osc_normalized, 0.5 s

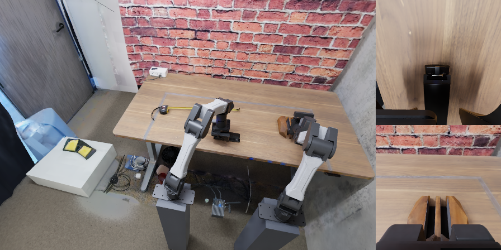R 518 -357 45, 93 -1 -37, -1 -100 2, 8. L 404 15 28, 1 -8 -100, 100 2 1, 74. Camera -404 101 946, 67 13 -73, 19 -98 0

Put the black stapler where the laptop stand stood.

[0.000, 0.000, 0.000, 0.000, 0.000, 0.000, 1.00, -0.018, 0.008, -0.088, 0.018, 0.054, 0.001, -0.99]
